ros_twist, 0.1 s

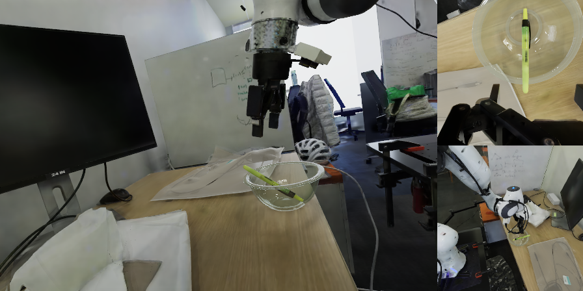R 499 66 173, 24 -10 -97, 34 94 -1, 87. Camera 463 565 242, 29 -95 -15, -95 -25 -21

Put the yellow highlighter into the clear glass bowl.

twist: {linear: {x: 0.002, y: -0.003, z: 0.000}, angular: {x: 0.00, y: 0.00, z: 0.00}}
gripper: {position: 0.087}
